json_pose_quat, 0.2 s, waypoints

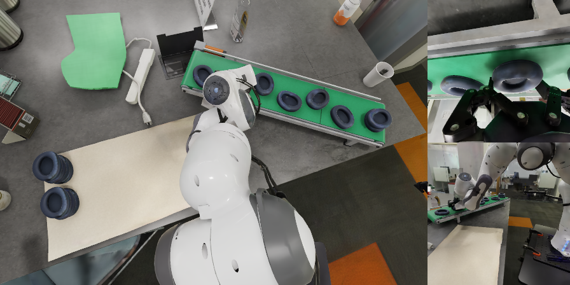R 786 43 97, 59 -31 -74, 45 89 -1, 78. Camera 291 202 818, 32 -9 -94, -1 -100 9
{"arm": {"position": [0.786, 0.043, 0.097], "rotation": [0.348, 0.217, 0.908, -0.087], "gripper": 0.078}}

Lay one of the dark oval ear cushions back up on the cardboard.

{"arm": {"position": [0.785, 0.042, 0.099], "rotation": [0.345, 0.218, 0.909, -0.085], "gripper": 0.038}}
